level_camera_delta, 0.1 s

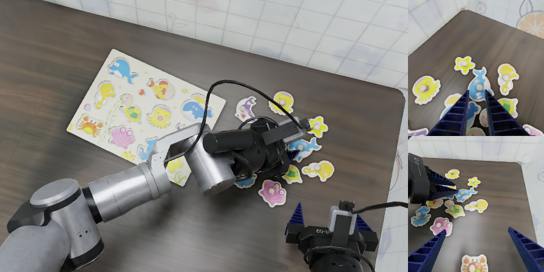R 245 1022 109, 7 62 78, 100 1 -10, 103. L 196 1073 253, 73 64 25, 33 0 -95, 27. Camera 1117, 0 97 25, 100 0 0

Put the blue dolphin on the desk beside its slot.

L507504500500501499499
